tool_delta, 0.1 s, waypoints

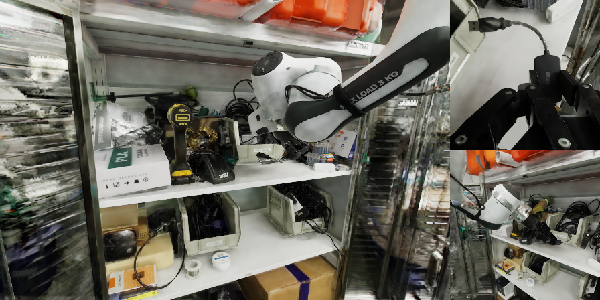R 219 153 694, 41 68 61, 72 18 -67, 29. Camera 240, 1 21 98, 100 -2 0

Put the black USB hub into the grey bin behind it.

R519487484512507490471
